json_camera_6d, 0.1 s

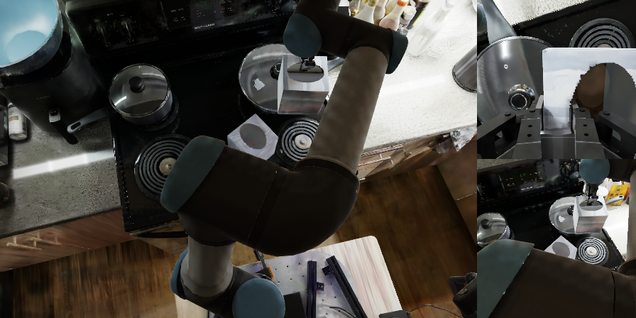R 179 -266 921, 0 34 94, -4 94 -34, 23. Camera 1038, 0 -35 -94
{"arm": {"position": [0.179, -0.266, 0.921], "rotation": [0.999, 0.035, -0.017, -0.039, 0.940, -0.339], "gripper": 0.023}}

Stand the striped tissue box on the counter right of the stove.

{"arm": {"position": [0.291, -0.276, 0.931], "rotation": [0.997, -0.077, 0.028, 0.081, 0.935, -0.345], "gripper": 0.023}}
